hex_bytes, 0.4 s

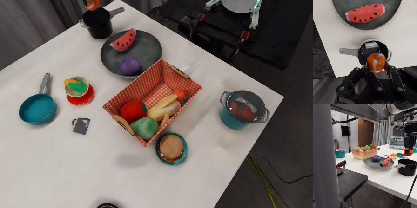R -255 402 653, -2 100 -1, -78 -3 -62, 44. Camera 550, 0 89 45, 100 0 0

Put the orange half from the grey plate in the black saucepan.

7CF7F37FD7FA8057F8F39
